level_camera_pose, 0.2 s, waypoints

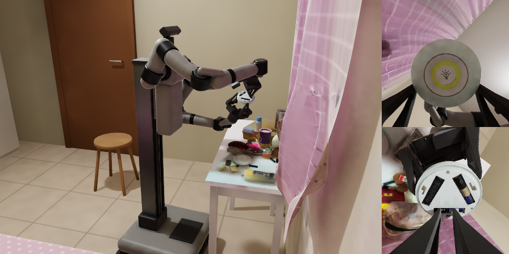R 306 395 1578, 6 87 48, -21 -46 86, 17. L 265 427 1580, 30 -91 -30, -47 -41 78, 87. Base. Camera 728, 0 34 94, 100 0 0
R577599645506587548479454586017 L566607645530409470453459578087 B500500500

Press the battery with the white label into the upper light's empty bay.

R575597644504587549480453586030 L566606645530409470453459578070
